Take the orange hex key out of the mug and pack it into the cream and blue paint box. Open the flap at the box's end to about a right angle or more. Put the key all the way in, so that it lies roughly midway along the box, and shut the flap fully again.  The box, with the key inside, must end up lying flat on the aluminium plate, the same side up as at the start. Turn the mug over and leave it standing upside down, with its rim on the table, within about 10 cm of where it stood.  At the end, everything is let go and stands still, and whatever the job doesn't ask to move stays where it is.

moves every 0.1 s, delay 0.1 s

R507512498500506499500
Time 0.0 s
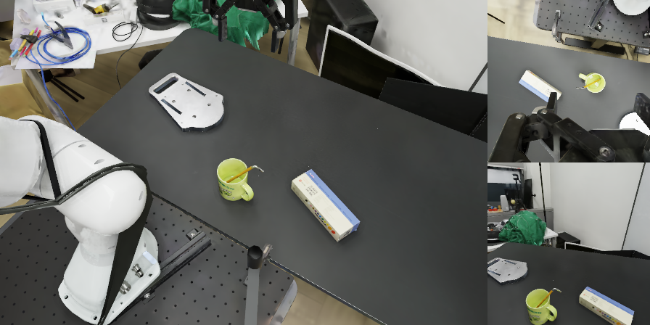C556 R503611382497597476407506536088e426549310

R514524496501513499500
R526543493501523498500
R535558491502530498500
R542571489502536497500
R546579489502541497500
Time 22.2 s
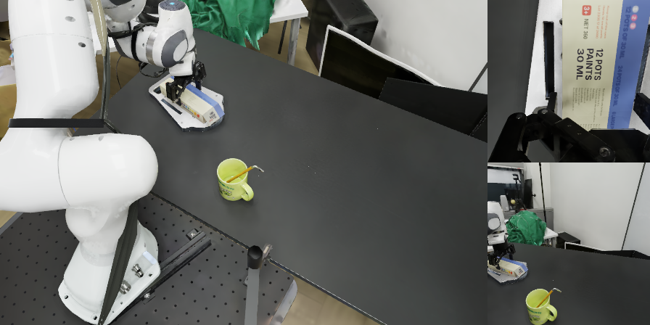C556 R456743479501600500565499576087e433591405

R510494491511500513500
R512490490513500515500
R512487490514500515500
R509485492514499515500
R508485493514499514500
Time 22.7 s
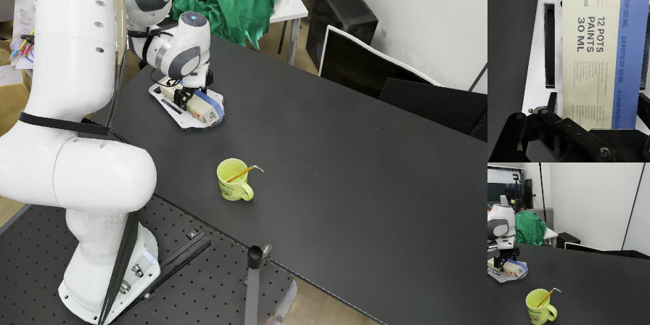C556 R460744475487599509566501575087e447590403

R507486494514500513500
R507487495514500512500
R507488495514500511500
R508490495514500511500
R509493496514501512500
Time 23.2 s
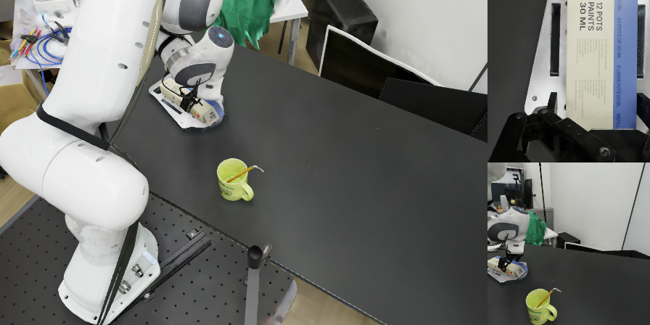C556 R462742472470593522565503576087e469589396

R511495497515501512500
R513497497516502513500
R514497497517502514500
R515498497519502516500
R516498497520502519500
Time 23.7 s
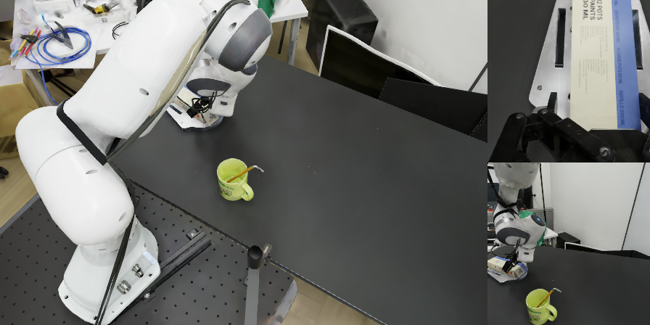C556 R465741468456583535564502577087e489594383

R518500496522502522500
R521501496524503524500
R523502500524504522500
R524503503523504520500
R520501508519504515500
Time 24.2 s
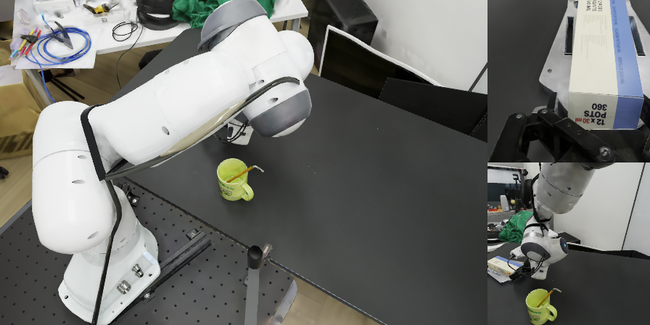C556 R470744459435556551564504577087e508609365

R517500511515503510500
R513498513511502505500
R510496513507501501500
R509494512505501500500
R510494511504501499500
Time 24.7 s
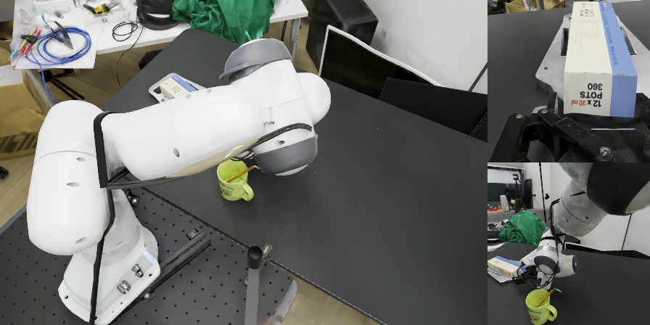C556 R472745460431544557565503576087e513619358

R510494510504501499500
R510494510504501499500
R508495509504501499500
R506497506503501499500
R503498503
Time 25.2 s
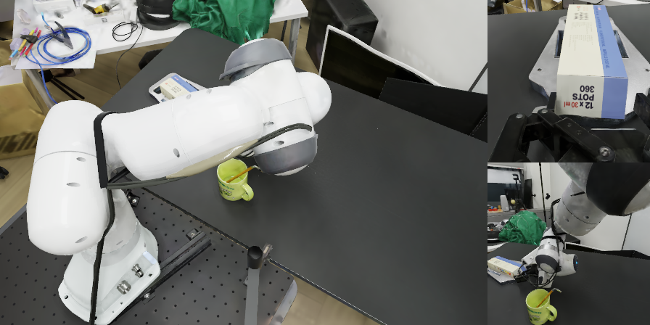C556 R474744462431544558565501576087e513619358

hold
hold
hold
hold
hold
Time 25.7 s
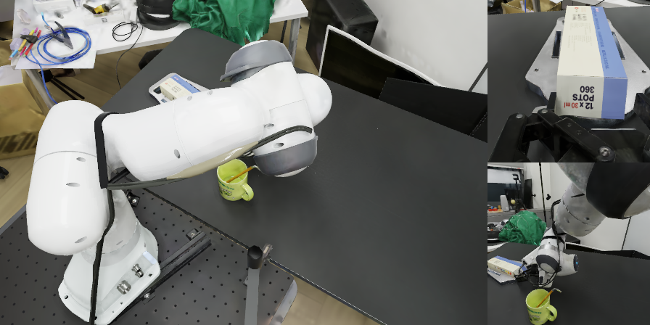C556 R474744462432543559565499576087e513620358

hold
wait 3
R498500497499501500500
R497500495499503500500
R498500494500504500500
R499500493500504499500
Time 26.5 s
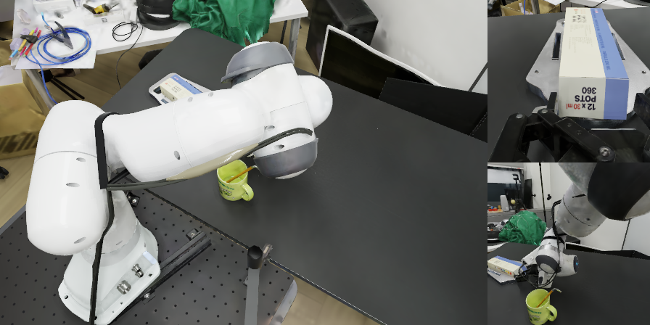C556 R474743462432542560567500575087e514620356

R500500495499503499500
R501501497499503499500
R501502499
R501502500
R500503500
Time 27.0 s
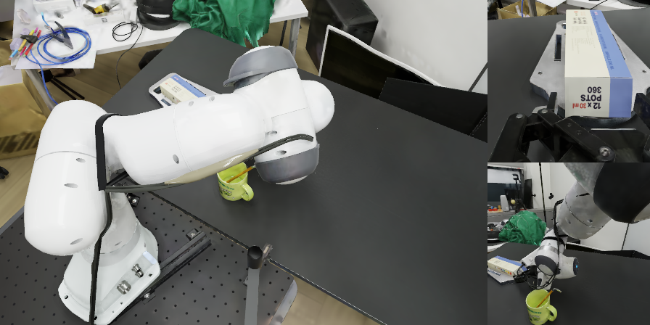C556 R474743460433541562568500573087e514620354

R500502500
hold
hold
hold
hold
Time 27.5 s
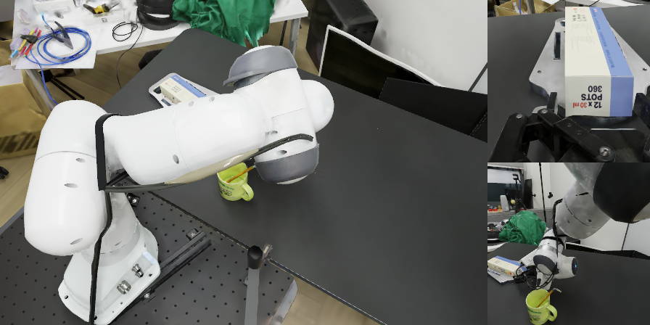C556 R474744461435543562569500572087e514620354

hold
R501500500500500500460
R500500500500500500460
R500500500500500500460
R500500500500499500460
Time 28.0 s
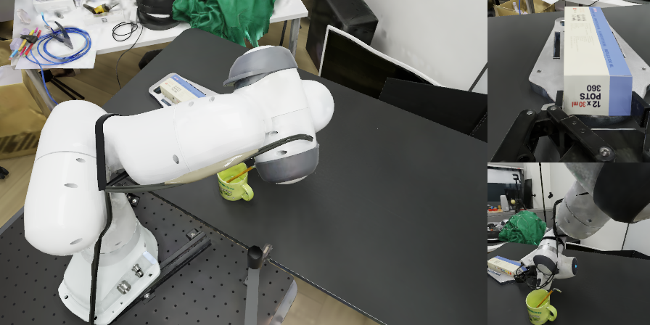C556 R474744460435543563569500572071e514620354

R500500500500499500460
R500500500500499500460
R500500500500499500460
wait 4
R501499499495499495490
R503498497490499490490
R505497495484499483490
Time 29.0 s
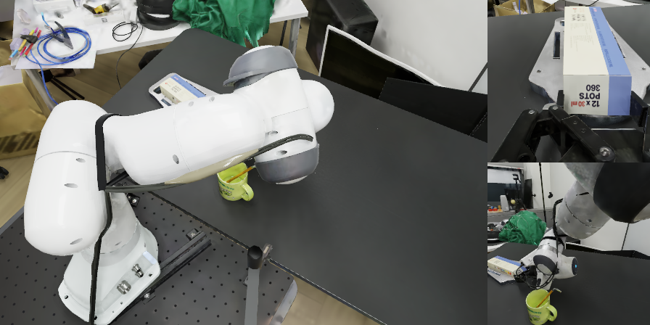C556 R474744461435543562569500572071e514618355

R506495493478500478490
R507494492474500475490
R507492490473500473490
R507492489474500475490
R507491487476501477490
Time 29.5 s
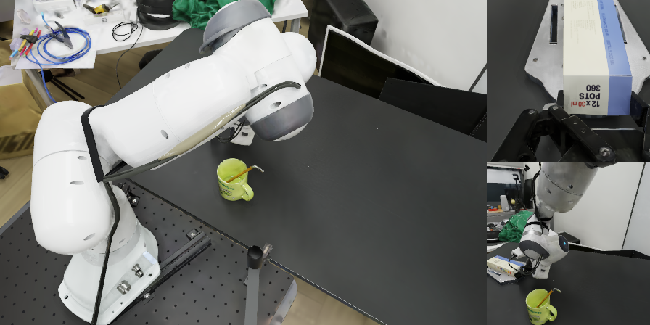C556 R475743461450572547568499573071e504603368

R508491487479501480490
R509491486482502481490
R509491487484502483490
R509492487485502484490
R508492488486502486490
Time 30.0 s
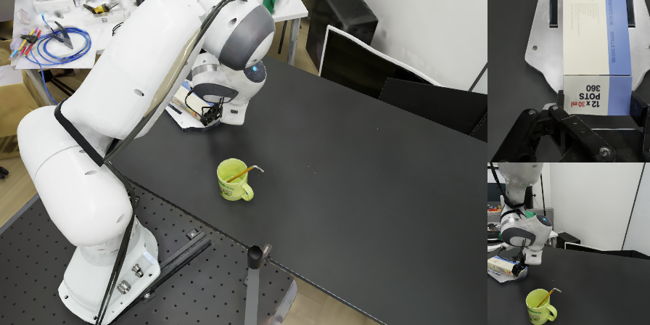C556 R476742459466588532567500574071e486589383

R507492488487502486490
R506492489488502487490
R505492489488501488490
R504492490488501488490
R503492490488501489490
